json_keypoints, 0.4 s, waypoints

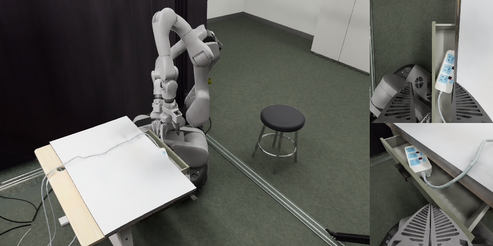R 24 211 -58, 7 63 -78, 99 -13 -1, 0. L -58 373 60, 0 0 -100, 85 53 0, 95. Base. Camera -51 1885 1187, -5 -82 -56, -100 6 0
{"right": {"points": [15.7, 135.7, 34.7, 14.5, 212.0, -58.4, 34.4, 209.4, -58.6]}, "left": {"points": [-58.2, 373.4, 180.4, -9.7, 404.0, 60.3, -107.1, 342.9, 60.5]}, "base": [0.0, 0.0, 0.000]}

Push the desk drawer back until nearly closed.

{"right": {"points": [47.3, 155.1, 37.3, 47.2, 231.8, -55.6, 67.0, 229.1, -55.6]}, "left": {"points": [-58.3, 373.7, 180.4, -9.8, 404.5, 60.3, -107.4, 343.2, 60.5]}, "base": [-0.1, 0.1, 0.000]}
